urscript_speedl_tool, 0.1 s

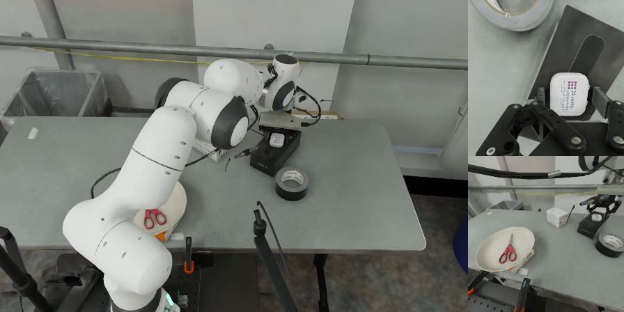R 158 1029 1037, 0 100 0, -98 0 21, 66. Camera 1116, 0 73 68, 100 0 0

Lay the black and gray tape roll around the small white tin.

speedl(in_tool([0.039, -0.008, -0.107, -0.01, 0.00, -0.04]), a=5)
rq_move(54)
